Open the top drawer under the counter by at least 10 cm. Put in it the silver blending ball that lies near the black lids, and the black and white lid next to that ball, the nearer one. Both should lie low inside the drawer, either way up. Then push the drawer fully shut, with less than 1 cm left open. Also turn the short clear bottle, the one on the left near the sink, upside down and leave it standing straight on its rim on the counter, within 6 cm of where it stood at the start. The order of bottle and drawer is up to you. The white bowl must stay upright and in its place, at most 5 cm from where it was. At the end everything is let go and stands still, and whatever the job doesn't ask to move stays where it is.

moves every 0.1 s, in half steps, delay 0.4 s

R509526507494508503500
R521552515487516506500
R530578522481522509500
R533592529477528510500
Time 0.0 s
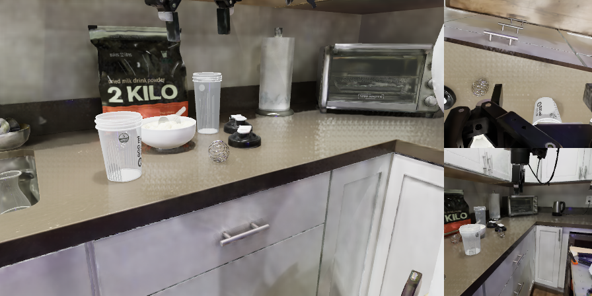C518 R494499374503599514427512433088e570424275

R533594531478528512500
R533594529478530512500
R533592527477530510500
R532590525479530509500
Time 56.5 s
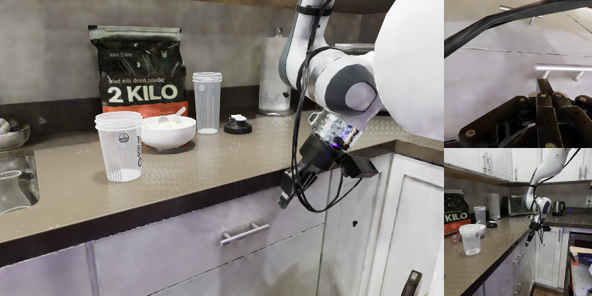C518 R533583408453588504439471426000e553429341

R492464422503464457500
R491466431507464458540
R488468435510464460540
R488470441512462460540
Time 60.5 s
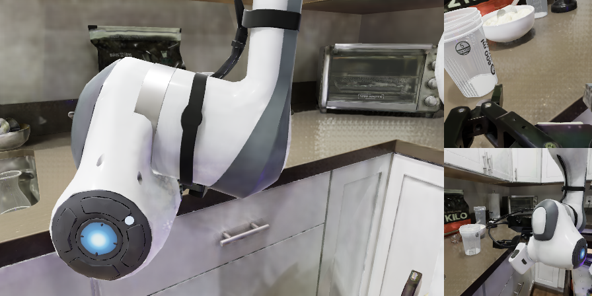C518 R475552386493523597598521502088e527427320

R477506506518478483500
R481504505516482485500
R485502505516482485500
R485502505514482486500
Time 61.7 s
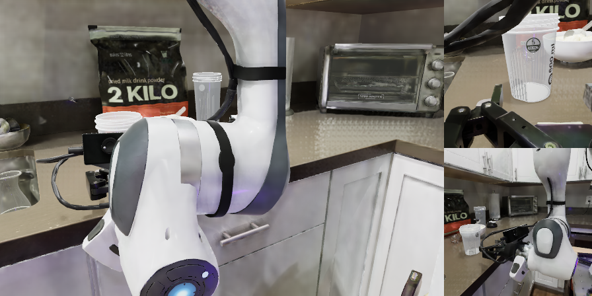C518 R458551390461502592592506539088e518435332

R508502497505496491500
R510504496505496491500
R510504498505496493500
R510502496503496495500
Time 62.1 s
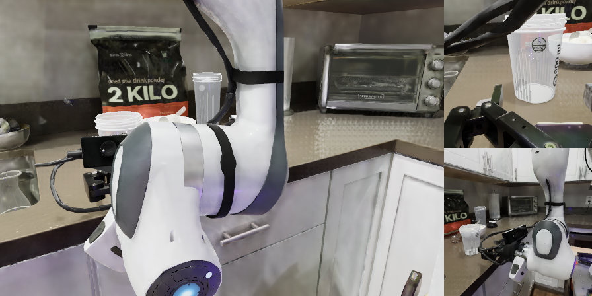C518 R456551390459501591591504541088e518435332

R509500494
R507498495
R504496497
R500496498
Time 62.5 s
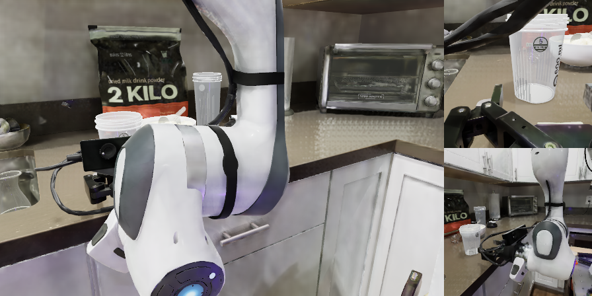C518 R456552390458500591591501542088e517436333

R500494500
R500494500
R500496500
R500496500
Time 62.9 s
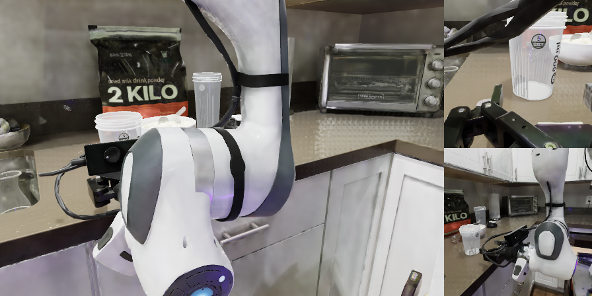C518 R458552390457500590590499543088e517436333

R500496500
R500496500
R500496500
hold
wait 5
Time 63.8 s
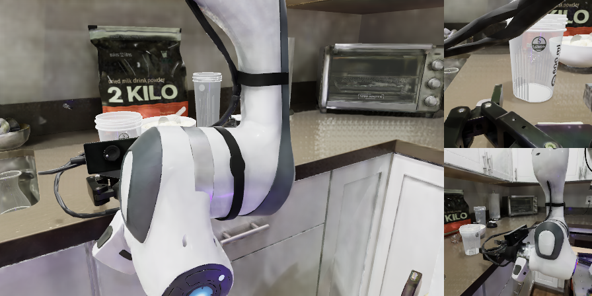C518 R457551390457500590590500543088e518436333

R491504522
R480508542
R470510566
R462516581
R461518585
R462522581
R473526561497504496500
R476530554497504494500
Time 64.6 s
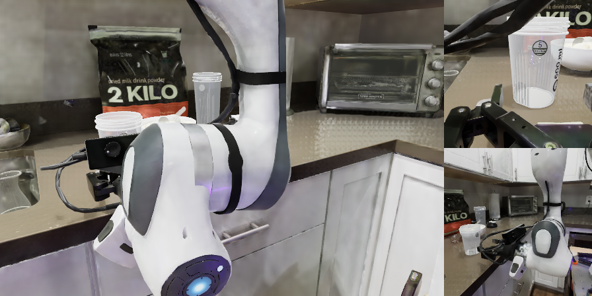C518 R456550394456499590590500544088e518436333

R478530550497502494500
R478528550e481524521
R485528543e482522517
R484526537
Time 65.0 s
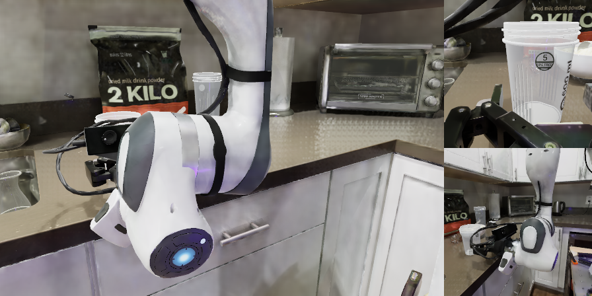C518 R451549403456498590590501544088e518437335

R480526529
R480526528
R480526529
R482526529
